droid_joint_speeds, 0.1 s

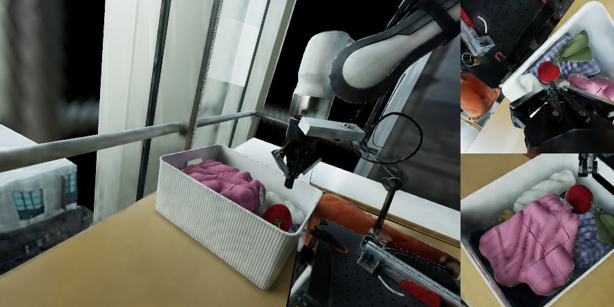R joints -4 5 1 -138 -2 137 44, 469 -27 184, -9 0 -100, 72 69 -7, 0. Camera 400 523 405, 39 -86 -33, -84 -48 25

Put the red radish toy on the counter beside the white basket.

[0.00, 0.09, 0.00, -0.02, 0.02, 0.11, -0.01, 0.55]
